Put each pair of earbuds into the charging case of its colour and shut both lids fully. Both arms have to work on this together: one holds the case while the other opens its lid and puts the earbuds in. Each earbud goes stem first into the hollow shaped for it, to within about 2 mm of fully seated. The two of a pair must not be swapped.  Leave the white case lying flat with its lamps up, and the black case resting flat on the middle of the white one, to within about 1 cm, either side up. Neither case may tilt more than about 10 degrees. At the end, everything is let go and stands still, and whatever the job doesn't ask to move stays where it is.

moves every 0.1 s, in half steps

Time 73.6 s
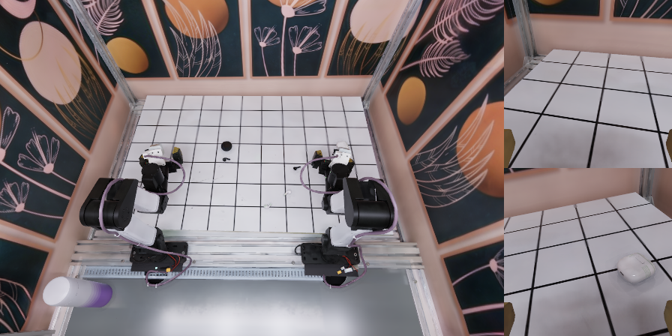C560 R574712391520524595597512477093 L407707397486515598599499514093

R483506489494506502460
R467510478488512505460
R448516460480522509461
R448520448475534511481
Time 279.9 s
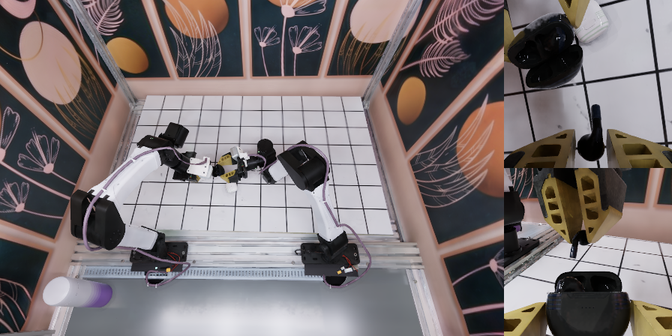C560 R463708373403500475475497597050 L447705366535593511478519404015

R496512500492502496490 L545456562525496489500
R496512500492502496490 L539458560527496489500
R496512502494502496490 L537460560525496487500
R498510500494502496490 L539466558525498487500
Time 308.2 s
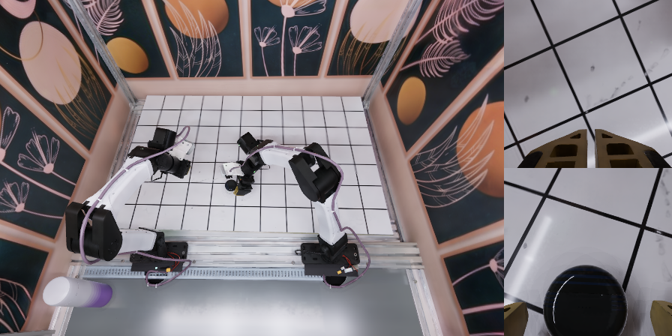C560 R473728367438575478469501595076 L432708376518591536589500455000

R524434509
R529416511
R547412516
R561414513
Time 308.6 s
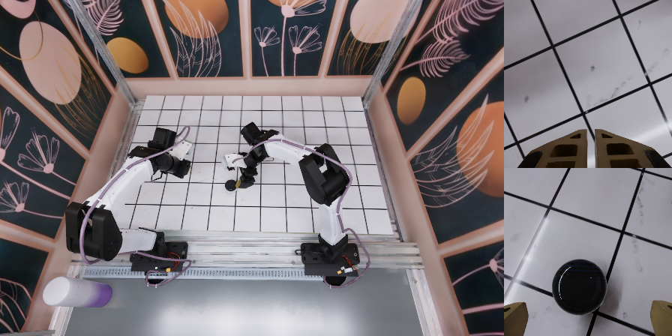C560 R476717370437575481470499595076 L432708376518591536589500455000

R548444502496496498500
R529472489494494498500
R511494481492494500500
R503500482492494500500
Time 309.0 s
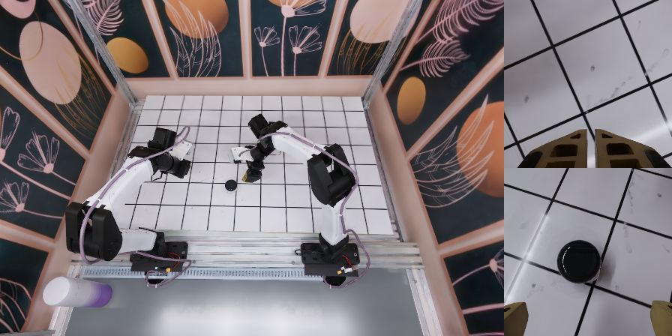C560 R483710372438576482470499596076 L432708376518591536589500455000

R499498486494496502500
R497498488496496502500
R496498492496496504500
R496498494
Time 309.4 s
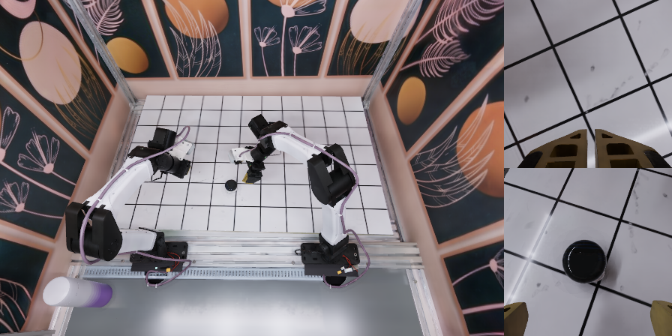C560 R483710371438576480469500595076 L432708376518591536589500455000

R496498496
hold
hold
hold
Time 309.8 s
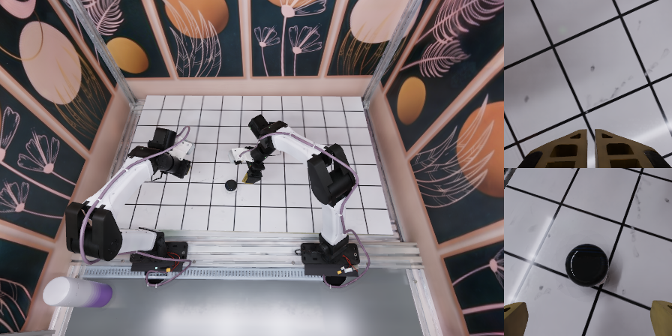C560 R483710371437575479468500595076 L432708376518591536589500455000

hold
hold
R500504500
R500504500
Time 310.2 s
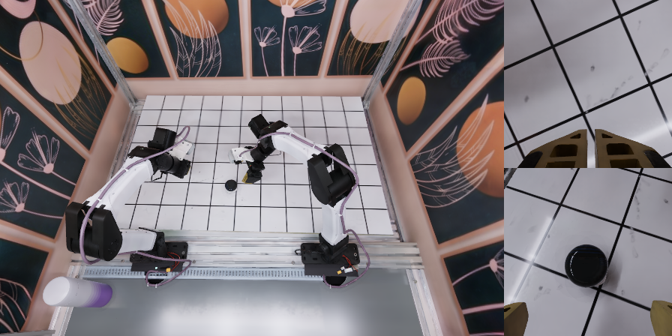C560 R483709371437575479468500595076 L432708376518591536589500455000

R500504500
R500504500
R500504500
R500504500
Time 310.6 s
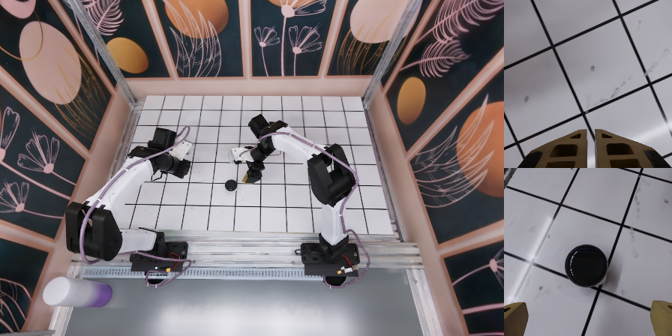C560 R483709371437575479468500595076 L432708376518591536589500455000

R500504500
hold
hold
hold
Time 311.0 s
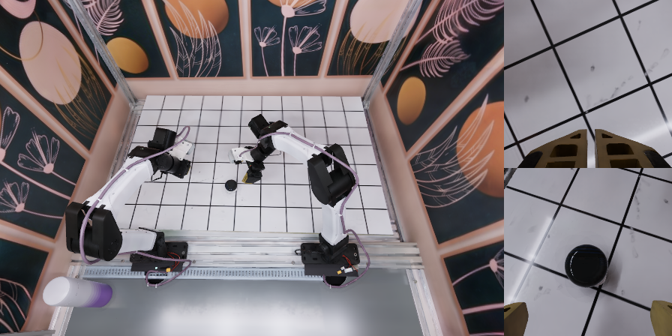C560 R483709371437575479468500595076 L432708376518591536589500455000

done
